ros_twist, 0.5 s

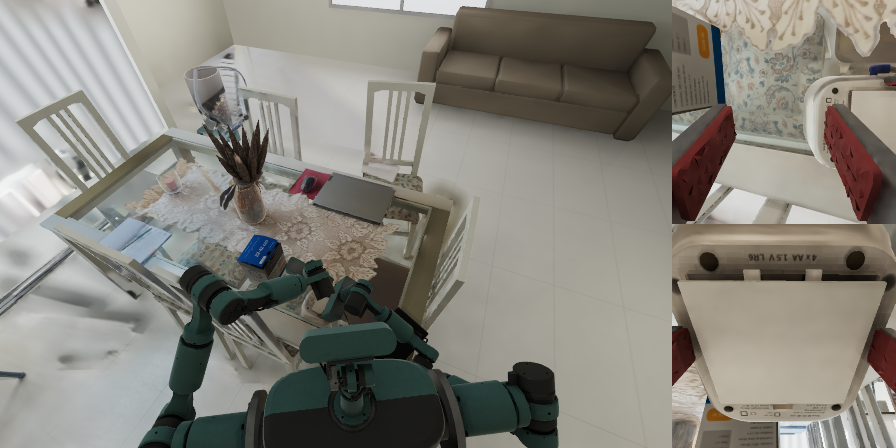R 422 40 62, 24 45 -86, -88 47 1, 80. L 473 98 180, 40 15 -91, -44 -83 -33, 40. Camera -90 20 1130, 65 -4 -76, -10 -99 -3

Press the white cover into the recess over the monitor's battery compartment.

right_twist: {linear: {x: -0.003, y: -0.006, z: 0.011}, angular: {x: -0.01, y: 0.00, z: 0.01}}
right_gripper: {position: 0.044}
left_twist: {linear: {x: 0.000, y: 0.000, z: 0.000}, angular: {x: 0.00, y: 0.00, z: 0.00}}
left_gripper: {position: 0.040}
